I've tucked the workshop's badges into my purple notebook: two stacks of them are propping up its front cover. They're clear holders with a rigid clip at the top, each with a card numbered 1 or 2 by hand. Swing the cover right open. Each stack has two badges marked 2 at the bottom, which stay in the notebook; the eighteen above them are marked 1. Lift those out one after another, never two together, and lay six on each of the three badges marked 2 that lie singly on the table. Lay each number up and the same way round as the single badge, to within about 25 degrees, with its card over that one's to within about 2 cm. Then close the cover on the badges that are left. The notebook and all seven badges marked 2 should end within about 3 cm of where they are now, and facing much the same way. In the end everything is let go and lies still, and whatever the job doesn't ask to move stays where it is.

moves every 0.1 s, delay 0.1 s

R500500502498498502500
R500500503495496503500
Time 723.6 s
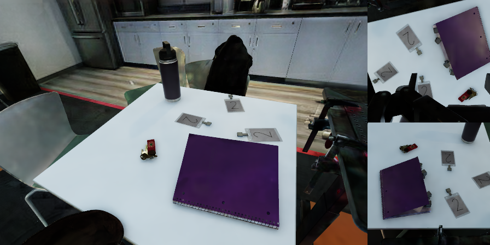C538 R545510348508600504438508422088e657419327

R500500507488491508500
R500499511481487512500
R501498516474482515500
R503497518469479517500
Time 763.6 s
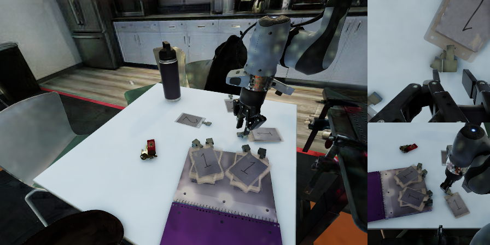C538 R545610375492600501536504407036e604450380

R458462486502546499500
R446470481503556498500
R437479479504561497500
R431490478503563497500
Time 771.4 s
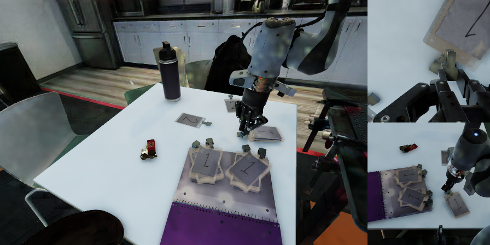C538 R547613375490599501542505409021e602453381

hold
R501498501
R501498500
R501498500
R501498500
R501498500
R501498501
R501498501
R501498501
R501498500
R501498500
R501498500
R501498500
R501498500
R501498500
R502499500
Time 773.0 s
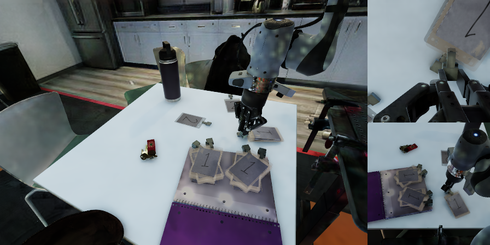C538 R547614376489599501542505409021e602453381

R502499499
hold
hold
hold
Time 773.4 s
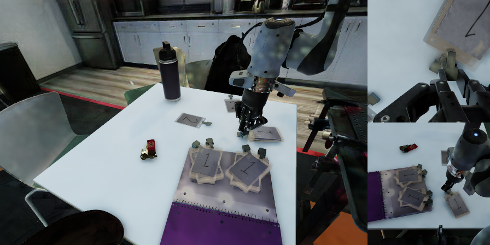C538 R547613375489599501542505409021e602453381

hold
hold
R500500501500500500516
R500499501500500500516
R500498501500500500516
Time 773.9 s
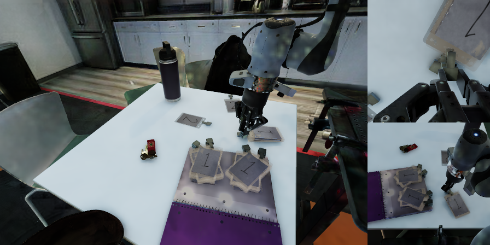C538 R547613375489599501542505409025e602453381

R500498500500500500507
R500493500
R499488499
R497478498500505499500
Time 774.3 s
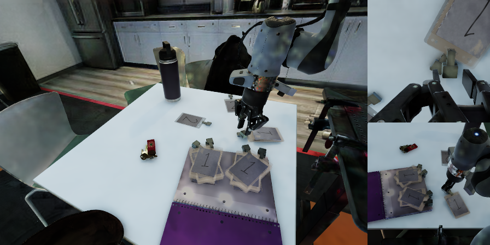C538 R547612376489599501541505409036e603451381

R496470498500509499500
R492467496501519498500
R490466495501527498500
R484475492501540498500
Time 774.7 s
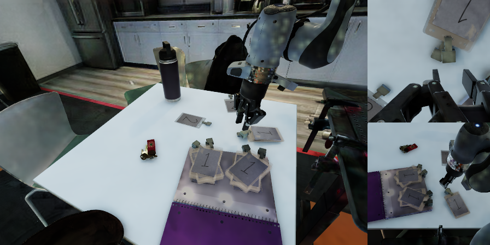C538 R544604375489599501525504403036e606446378

R479483489501549498500
R473492486501556498500
R469497486501559498500
R465500488501561498500
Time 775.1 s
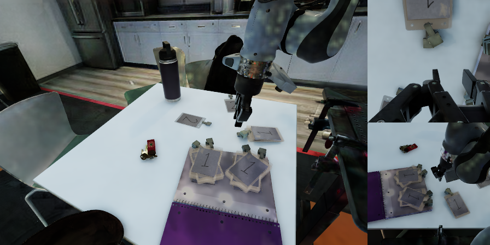C538 R538599371491599505480503402036e605442371

R464502490502562498500
R464503491501562498500
R464505491501561498500
R465508491501554498500
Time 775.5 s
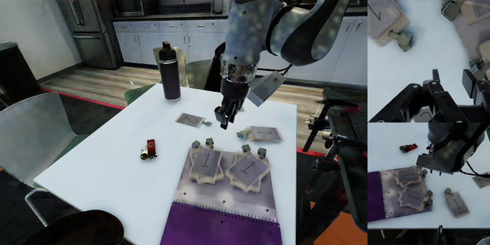C538 R529597367497600509426504433036e600442363

R466512490500549498500
R470518491500537498500
R474522492500528498500
R481527495500518498500
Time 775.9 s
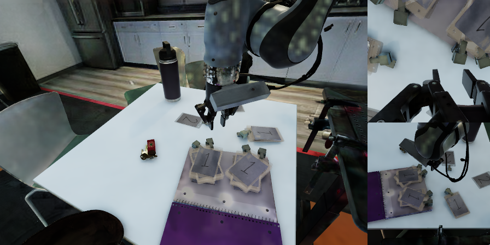C538 R520596364501599510404503474036e595444358

R486530497499511497500
R491531498499506497500
R493531499500503497500
R495528499500502498500
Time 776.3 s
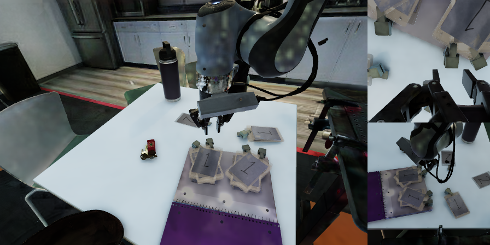C538 R517602363502600509401504484036e591449358

R495525498
R494521498
R493519498
R493516498
